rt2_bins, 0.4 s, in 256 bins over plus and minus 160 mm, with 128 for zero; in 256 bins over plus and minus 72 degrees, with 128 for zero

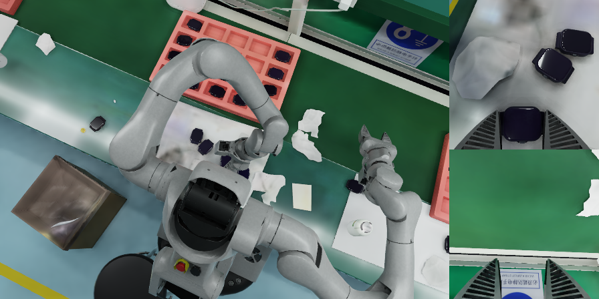R 456 -367 173, 71 3 -71, -5 100 0, 61. L 191 60 28, -11 32 -94, 95 30 -1, 58. Camera -70 -63 1392, 21 10 -97, 41 -91 -1

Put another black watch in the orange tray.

0 128 128 128 128 128 128 123 170 140 161 125 112 104 144
